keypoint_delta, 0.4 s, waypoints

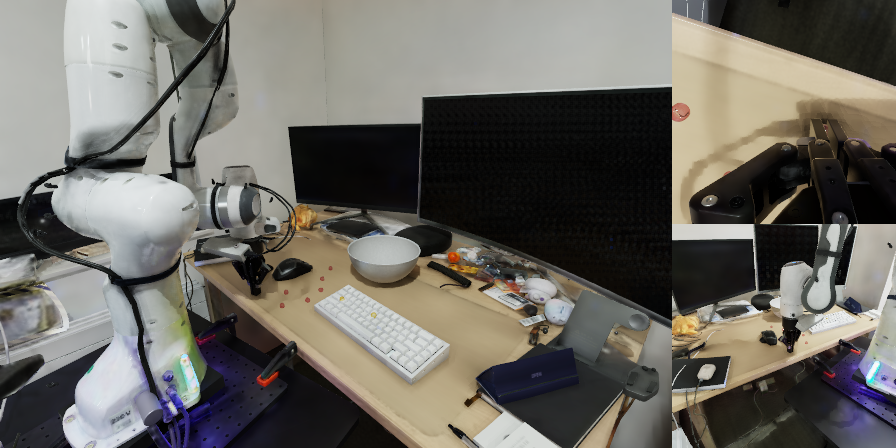R -242 488 835, 0 100 0, -86 0 51, 8. Camera 503, -1 34 94, 100 4 0

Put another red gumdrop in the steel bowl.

R514470503493500504507500495
